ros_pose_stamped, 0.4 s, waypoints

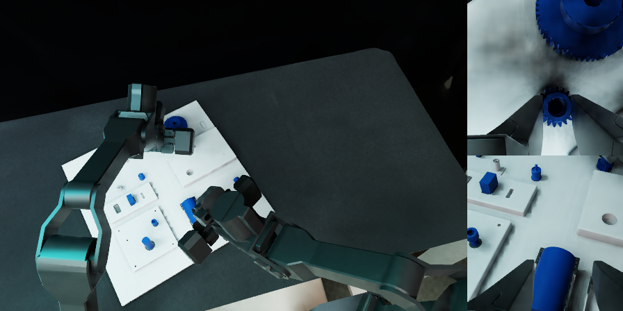R 296 12 103, 69 48 -55, 57 -82 1, 30. L 516 80 32, 44 -15 -89, -31 -95 0, 12. Camera 20 -1 807, 47 -10 -88, -23 -97 -2
right_pose: {position: {x: 0.2964, y: 0.0122, z: 0.1035}, orientation: {x: -0.839, y: -0.267, z: -0.453, w: 0.139}}
right_gripper: {position: 0.0303}
left_pose: {position: {x: 0.5165, y: 0.0798, z: 0.0325}, orientation: {x: 0.960, y: -0.153, z: 0.233, w: 0.040}}
left_gripper: {position: 0.0119}

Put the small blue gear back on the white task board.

right_pose: {position: {x: 0.2964, y: 0.0124, z: 0.1035}, orientation: {x: -0.839, y: -0.267, z: -0.452, w: 0.140}}
right_gripper: {position: 0.0299}
left_pose: {position: {x: 0.5167, y: 0.0801, z: 0.0314}, orientation: {x: 0.960, y: -0.153, z: 0.231, w: 0.040}}
left_gripper: {position: 0.0268}
